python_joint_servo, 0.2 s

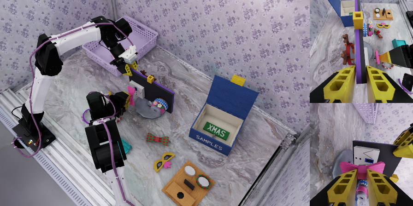R joints 62 119 66 25 54 -71, 353 69 103, 96 7 -28, 28 9 96, 18. L joints -11 126 120 -75 44 74, 431 112 176, 1 -70 -71, -100 -3 2, 18. Camera -68 -481 1057, 42 38 -82, 67 -74 -1
right.servo_j([1.084, 2.083, 1.159, 0.429, 0.946, -1.240])
right.gripper.move(0.018)
left.servo_j([-0.197, 2.191, 2.103, -1.307, 0.771, 1.292])
left.gripper.move(0.018)

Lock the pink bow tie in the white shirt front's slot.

right.servo_j([1.069, 2.115, 1.171, 0.546, 0.958, -1.267])
right.gripper.move(0.000)
